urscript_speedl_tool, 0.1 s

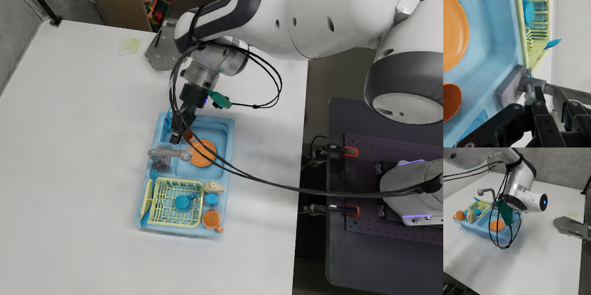R -137 644 240, -42 46 -79, -18 -89 -42, 18. Camera 829, 0 95 32, 100 0 0

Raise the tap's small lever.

speedl(in_tool([0.000, 0.000, 0.000, -0.05, -0.01, 0.02]), a=5)
rq_move(203)
